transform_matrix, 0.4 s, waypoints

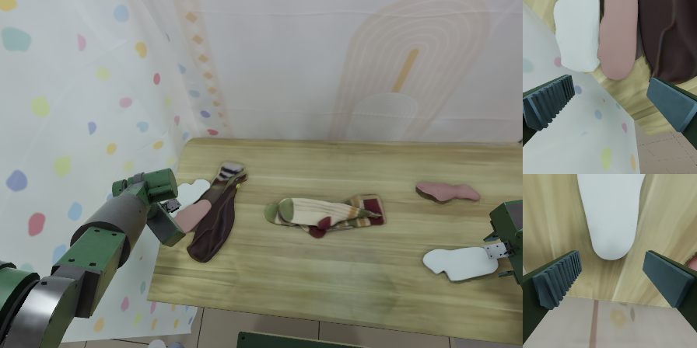R 407 -403 68, 2 -12 -99, 98 21 0, 71. L 424 368 77, 12 14 -98, -66 -73 -19, 86. Camera 221 16 817, 42 15 -89, 11 -99 -12
right matrix: -0.204 0.979 0.025 0.407 0.971 0.205 -0.119 -0.403 -0.122 -0.001 -0.993 0.068; gripper: 0.071
left matrix: 0.740 -0.661 0.125 0.424 -0.673 -0.726 0.144 0.368 -0.005 -0.191 -0.982 0.077; gripper: 0.086

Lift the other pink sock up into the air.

right gripper: 0.070
left matrix: 0.766 -0.631 0.122 0.425 -0.642 -0.752 0.149 0.363 -0.002 -0.193 -0.981 0.063; gripper: 0.076
